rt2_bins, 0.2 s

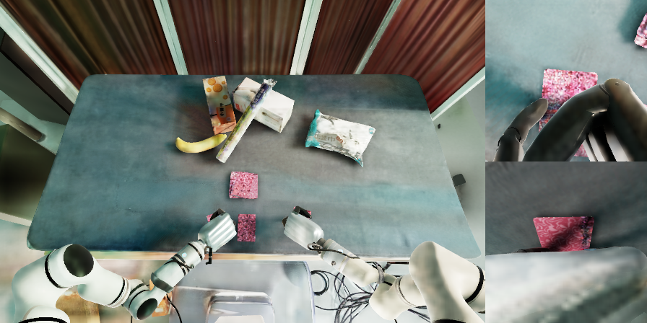R 373 -202 10, 40 -17 -90, 35 94 -2, 35, tips -21 93 128, -32 123 142, -30 81 87, -46 85 74, -65 86 72. L 366 69 9, 40 17 -90, 36 -93 -2, 35, tips 4 93 130, 19 124 144, 23 83 92, 38 90 76, 56 92 67. Camera 194 -30 854, 42 1 -91, -2 -100 -2

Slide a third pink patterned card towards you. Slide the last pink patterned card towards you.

0 109 130 128 127 128 142 173 128 128 128 128 128 128 128 128 128 128 128 128 128 128 128 113 128 128 128 128 108 174 128 128 128 128 128 128 128 128 128 128 128 128 128 128 128
